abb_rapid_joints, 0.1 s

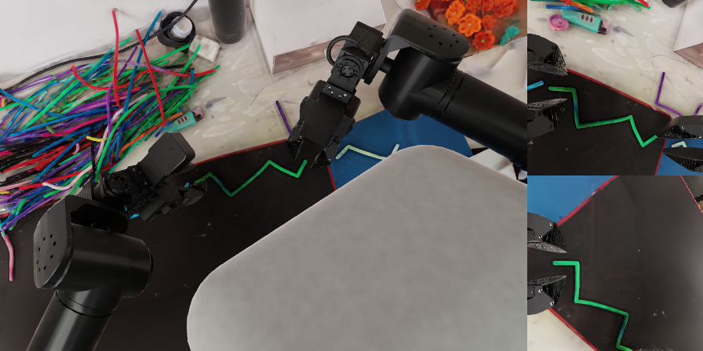R joints -22 -37 43 -103 21 -3 91, 281 -91 43, -35 36 -87, 72 70 0, 30. L joints 3 39 -29 -132 -19 62 -58, 316 112 43, 16 -47 -87, -95 -32 0, 30. Camera 151 35 868, 15 -5 -99, -32 -95 0
T_ROB_R: MoveAbsJ [-22.0,-37.4,43.5,-102.6,21.0,-3.0,91.0], vmax, fine, tool0;
T_ROB_R: g_MoveTo 30.2;
T_ROB_L: MoveAbsJ [2.6,38.8,-29.1,-132.2,-19.5,62.3,-57.7], vmax, fine, tool0;
T_ROB_L: g_MoveTo 30.5;

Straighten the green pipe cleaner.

T_ROB_R: MoveAbsJ [-21.5,-37.1,44.5,-100.2,21.9,-4.8,89.1], vmax, fine, tool0;
T_ROB_R: g_MoveTo 29.6;
T_ROB_L: MoveAbsJ [2.6,38.6,-29.7,-128.4,-19.1,58.2,-56.9], vmax, fine, tool0;
T_ROB_L: g_MoveTo 30.2;
